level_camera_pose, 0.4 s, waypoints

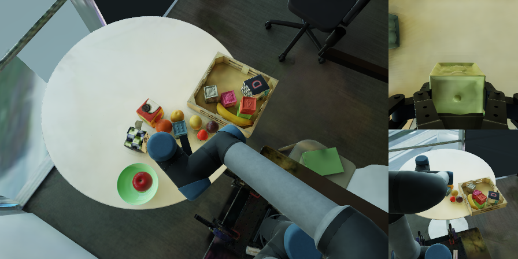R -80 881 132, 0 100 0, 30 0 -96, 48. Camera 983, 1 96 28, 100 -1 0
R480720283500600500530500404048

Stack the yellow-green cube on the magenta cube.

R498717319501600500528500404007
